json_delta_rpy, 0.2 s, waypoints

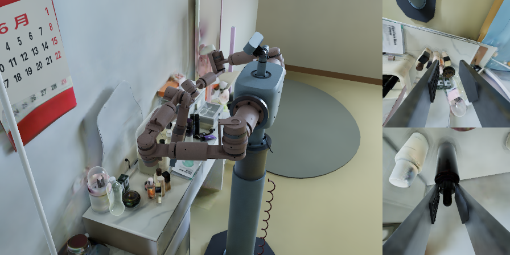R 570 -214 113, 60 -16 -78, 26 97 0, 25. L 309 286 254, 13 20 -97, -24 96 17, 31. Camera -254 1454 1335, 31 -77 -56, -93 -37 0

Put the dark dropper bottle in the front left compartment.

{"right": {"position": {"x": -0.2, "y": 0.5, "z": 0.1}, "rotation": {"roll": 0.0, "pitch": 0.1, "yaw": -0.4}, "grip": 0.19}, "left": {"position": {"x": 0.2, "y": 0.2, "z": 0.1}, "grip": 0.36}}
